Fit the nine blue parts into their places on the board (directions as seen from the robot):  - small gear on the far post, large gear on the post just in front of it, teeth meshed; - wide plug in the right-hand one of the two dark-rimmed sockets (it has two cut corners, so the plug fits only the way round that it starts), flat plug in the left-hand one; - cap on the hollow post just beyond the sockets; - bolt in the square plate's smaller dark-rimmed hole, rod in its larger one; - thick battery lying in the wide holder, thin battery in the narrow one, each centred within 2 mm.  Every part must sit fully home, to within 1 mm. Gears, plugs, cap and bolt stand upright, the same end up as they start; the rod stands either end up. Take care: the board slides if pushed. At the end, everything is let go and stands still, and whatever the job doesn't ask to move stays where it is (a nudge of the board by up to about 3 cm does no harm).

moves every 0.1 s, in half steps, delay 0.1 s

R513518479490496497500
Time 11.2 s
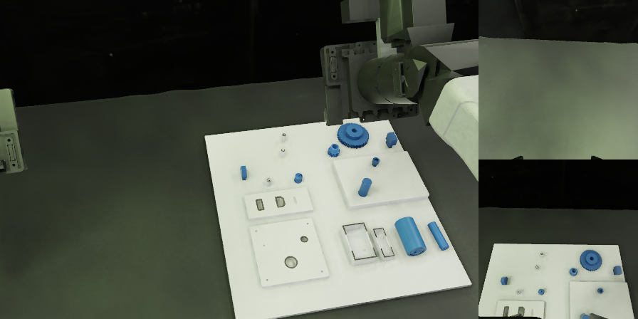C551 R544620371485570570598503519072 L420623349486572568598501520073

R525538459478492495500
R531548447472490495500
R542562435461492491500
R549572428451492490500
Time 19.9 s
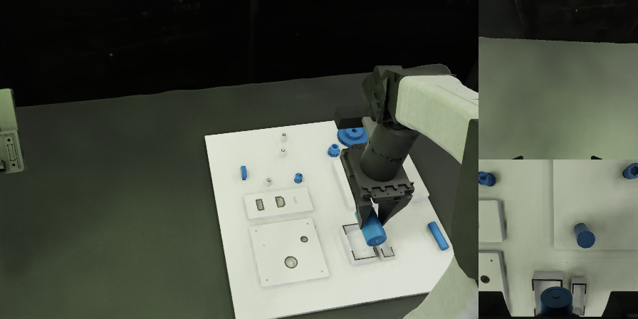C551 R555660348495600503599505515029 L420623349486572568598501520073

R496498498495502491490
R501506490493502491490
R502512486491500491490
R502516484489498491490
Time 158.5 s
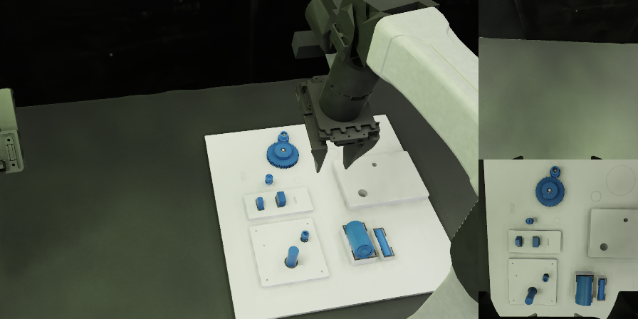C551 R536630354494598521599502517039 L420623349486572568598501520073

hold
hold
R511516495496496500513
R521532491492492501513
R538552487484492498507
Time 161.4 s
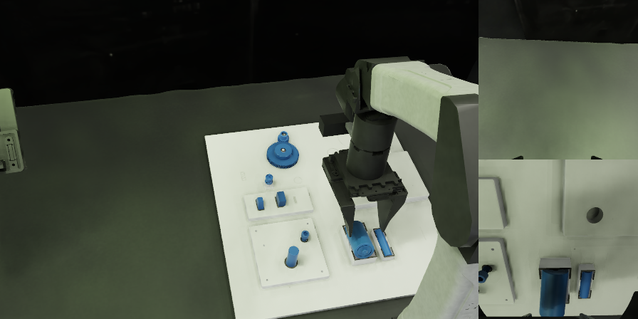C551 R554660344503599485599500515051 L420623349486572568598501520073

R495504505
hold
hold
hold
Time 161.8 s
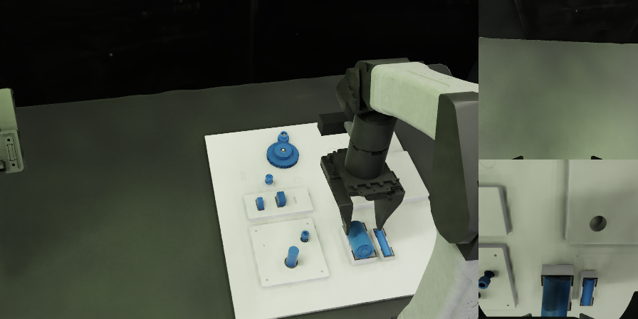C551 R553661345501599486599502516051 L420623349486572568598501520073

hold
R500512504500500498500
R499520508502500498500
R499526512504498500500
R498524514506498501500
R499518510
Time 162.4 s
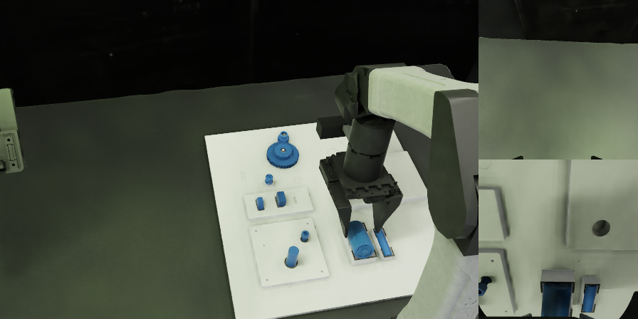C551 R553663345501599486599502516051 L420623349486572568598501520073

R500516504502500500500
R500516496
R501516494496500500500
R501512494
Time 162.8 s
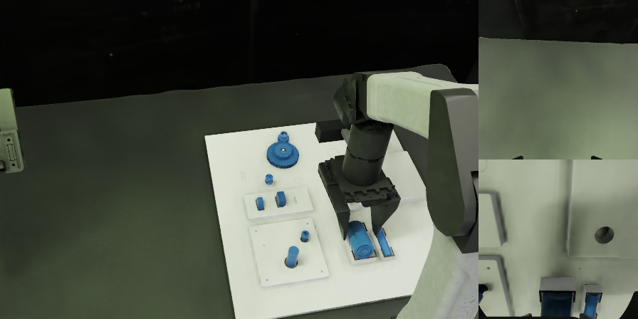C551 R553666345501599486599502516051 L420623349486572568598501520073

R500506498
hold
hold
hold
R500500500500500498469
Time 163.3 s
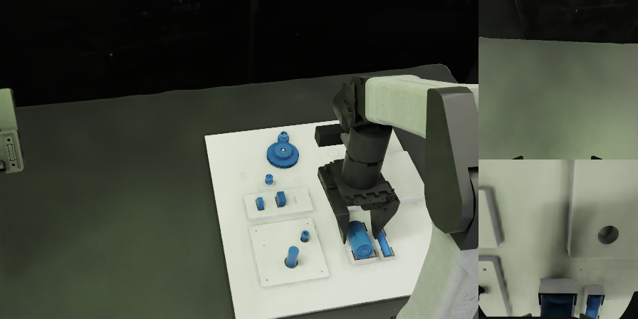C551 R553667345501599485599502516051 L420623349486572568598501520073

R500500500500500498469
R500500500500500498481
R500500500500500498491
R502500500500500498491
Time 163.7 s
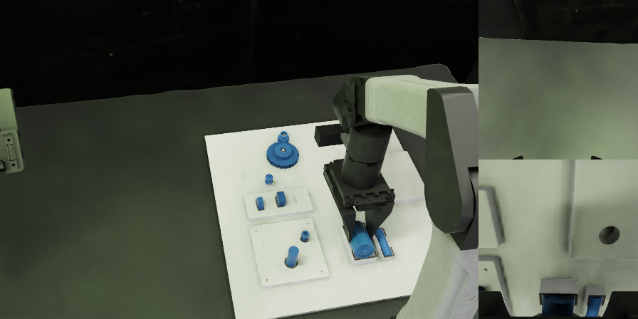C551 R553667345500599485599502516030 L420623349486572568598501520073

R502500500500500498491
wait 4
R503498506506500501490
R502496512512500501490
R502496512510500501490
R501492510516500502490
R501486510522500503490
R501484508524500503490
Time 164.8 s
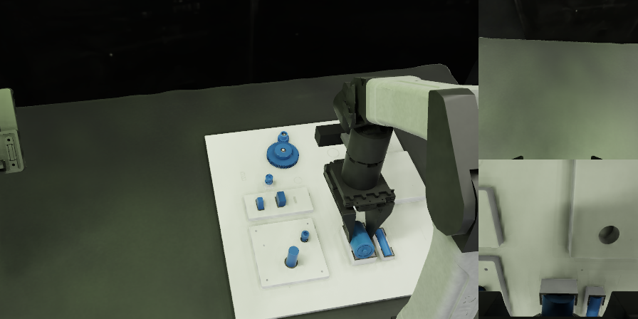C551 R553667345500599487599502516030 L420623349486572568598501520073

R501482506522500503490
R501484506516500502490
R501486506512500501490
R501486506508500501490
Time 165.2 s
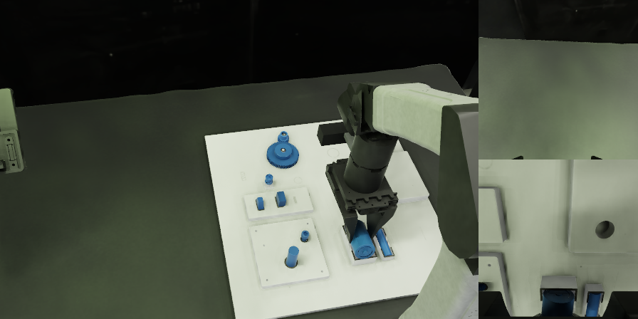C551 R553666345499600494599502516030 L420623349486572568598501520073

R501488506508500501490
R501486506508500501490
R501486506508500501490
R501488506506500501490
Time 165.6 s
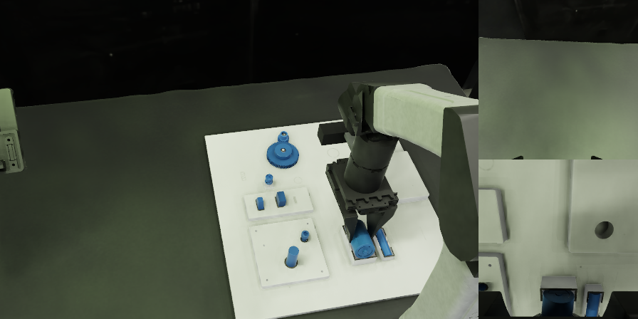C551 R553666345499600496599502516030 L420623349486572568598501520073

R501492504
hold
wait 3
R501500504502488502490
R503500508505478505490
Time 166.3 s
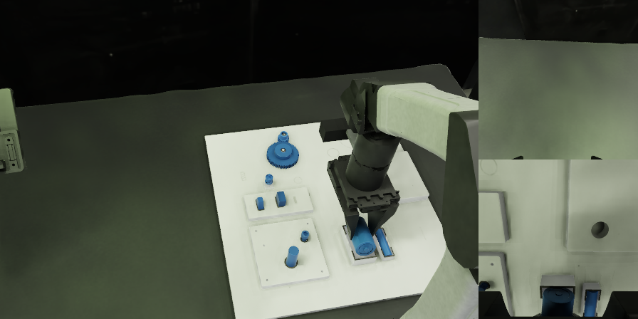C551 R553665345499600497599502517030 L420623349486572568598501520073

R501500508505482505490
R499500508508488503490
R498502504506494503490
R496504501506496503490
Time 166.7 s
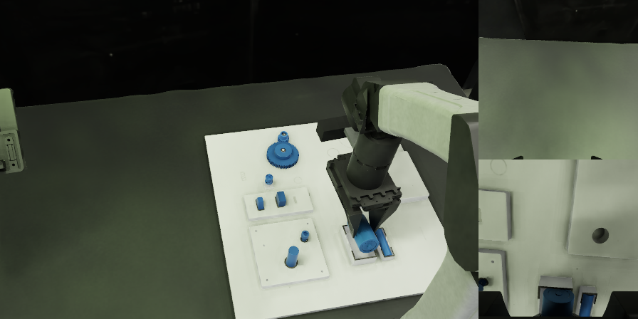C551 R554664346498600500597502524030 L420623349486572568598501520073

R495506505508498503490
R493508509509498505490
R494510513513498506490
R494510517516498504490
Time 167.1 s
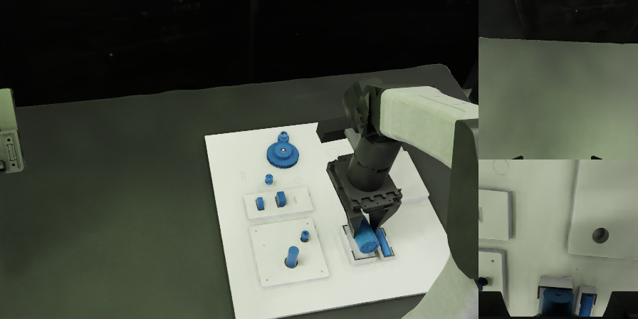C551 R554665346498600502597501525030 L420623349486572568598501520073

R494512513516498504490
R495510507512500503490
R498510502510500503490
R498508500508500503490
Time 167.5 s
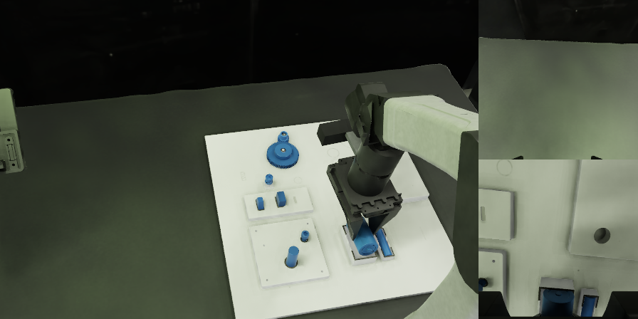C551 R554666346496600508597501526030 L420623349486572568598501520073

R498506500506500503490
R498506500
R498506500
R498504500
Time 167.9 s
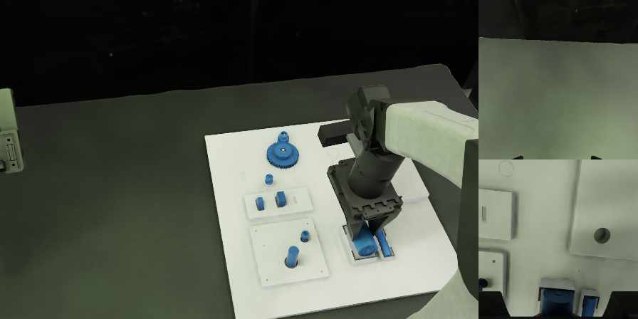C551 R554666346496599510597501526030 L420623349486572568598501520073

R498504500
R498504500
R498504500
hold
hold
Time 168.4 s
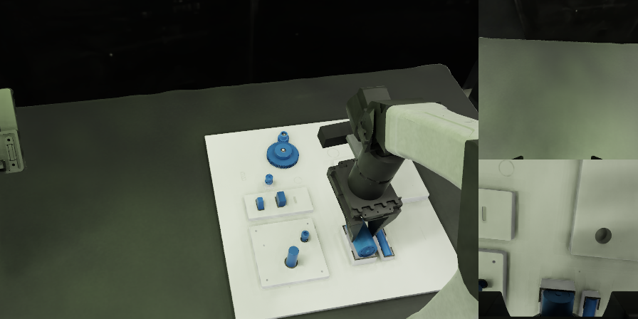C551 R554667346496599510597502526030 L420623349486572568598501520073

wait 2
R499502508508500501490
R496504514514500504490
R496502516514500504490
R496502514514500504490
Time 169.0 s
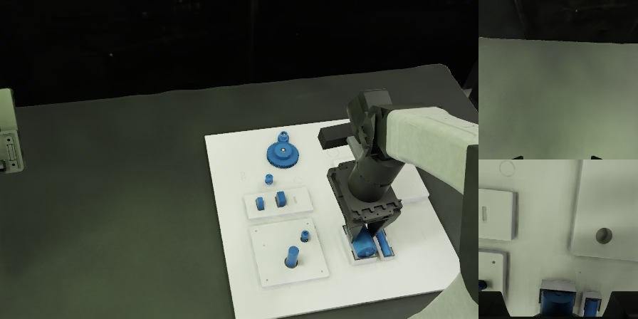C551 R554667346495599513597502526030 L420623349486572568598501520073

R497502510514500504490
R499504506514500502490
R500504502512500501490
R500506502506500501490
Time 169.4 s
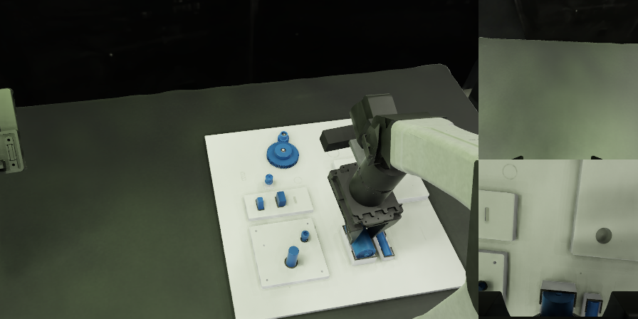C551 R553668345494598519597501526030 L420623349486572568598501520073

R500506500
hold
hold
hold
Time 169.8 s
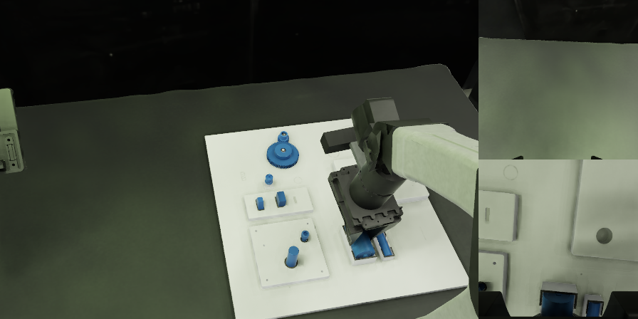C551 R553669345493598520597501526030 L420623349486572568598501520073

hold
R500500500500500500521
R500498500500500500521
R500488500500500500517
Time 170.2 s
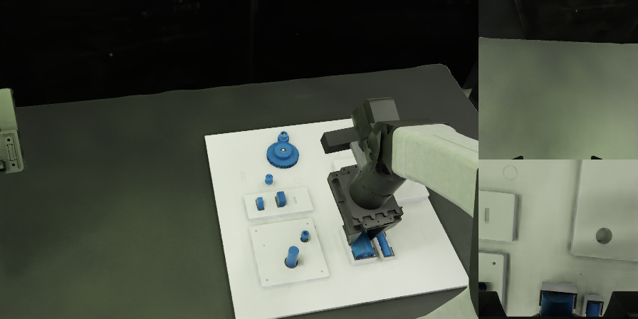C551 R553669346493598521597501526052 L420623349486572568598501520073

R500478498
R504456470488506499500
R507436444476510497500
R493406455476516497500
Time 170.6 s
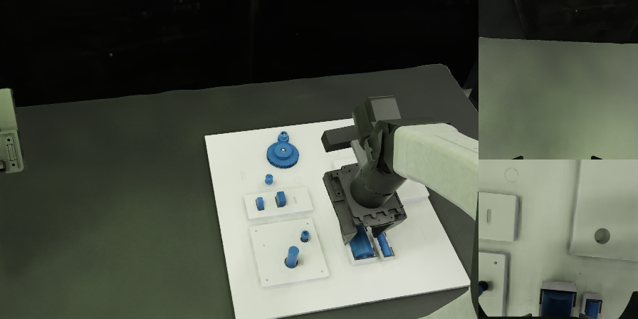C551 R553666345493598520597501525050 L420623349486572568598501520073

R477388473482518496500
R459380493486518496500
R444380499489516495500
R441390505489514495500
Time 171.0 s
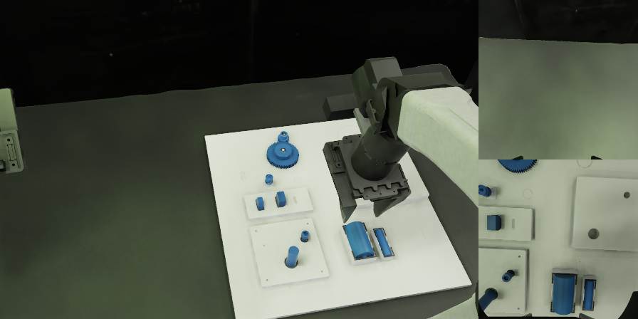C551 R549649347493598521598502520050 L420623349486572568598501520073

R442404509489512495500
R453428508489508495500
R461442509493506495500
R480468496489504495500
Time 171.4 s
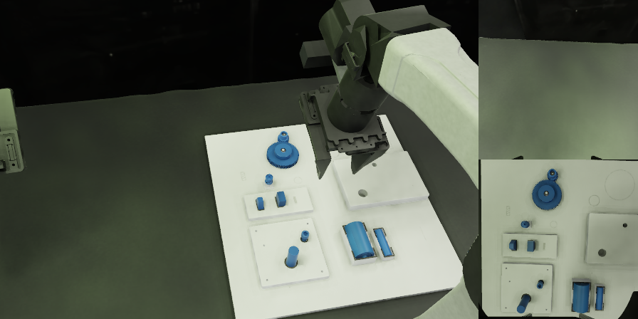C551 R538633355492596526598503519050 L420623349486572568598501520073

R496486485487506492500
R505500476485506492500
R505502476485504492500
R504500480487504492500
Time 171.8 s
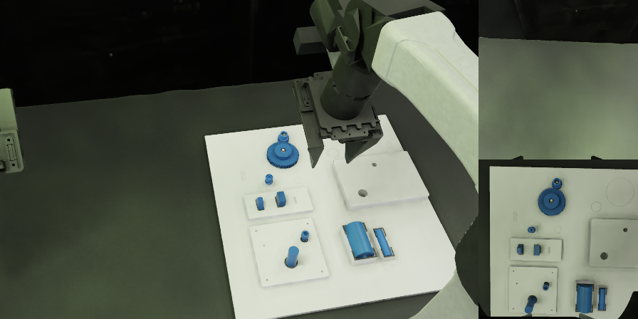C551 R536630356492596526598504518050 L420623349486572568598501520073

R504500482489504493500
R502500484491502495500
R501498488494500497500
R501498494
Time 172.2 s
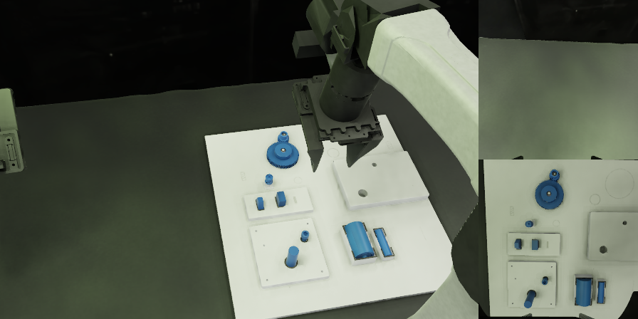C551 R537631354494597522598502517050 L420623349486572568598501520073

hold
hold
hold
hold
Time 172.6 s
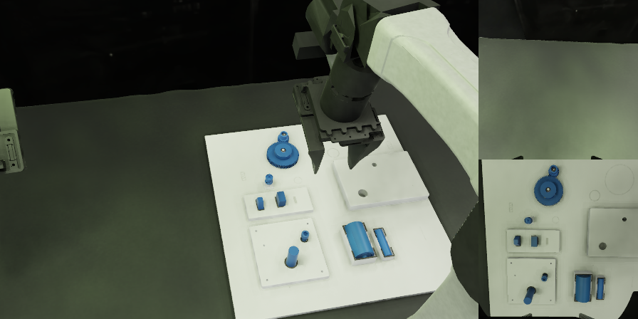C551 R537630353495598521599502517050 L420623349486572568598501520073

hold
hold
hold
hold
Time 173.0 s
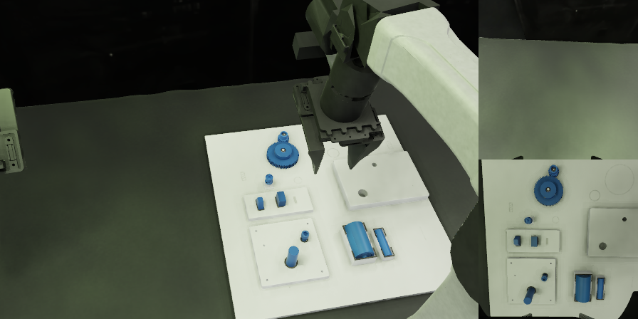C551 R537630353495598521599502517050 L420623349486572568598501520073

hold
hold
hold
hold
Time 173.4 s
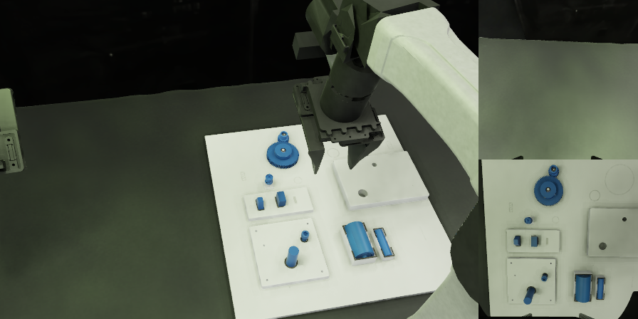C551 R537630353495598521599502517050 L420623349486572568598501520073

hold
hold
hold
hold
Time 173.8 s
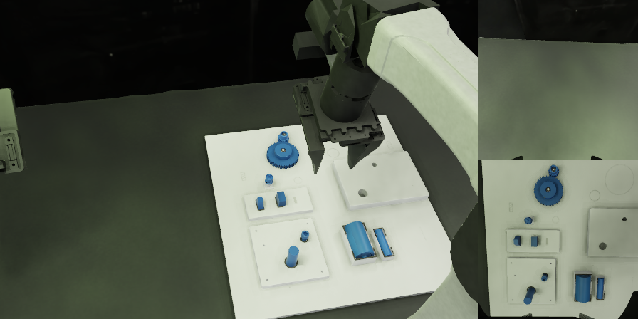C551 R537630353495598521599502517050 L420623349486572568598501520073

done
